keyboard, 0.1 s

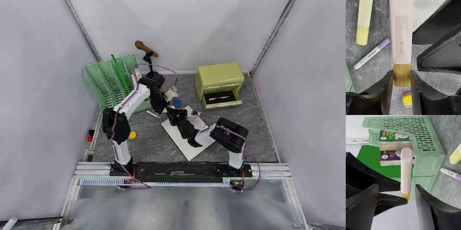R -49 805 483, -35 6 94, -1 100 -7, 54. L -104 809 488, 33 94 2, 33 -9 -94, 23. Camera 948, -3 87 49, 100 3 0

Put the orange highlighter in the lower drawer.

R> a1 w3 L> x23
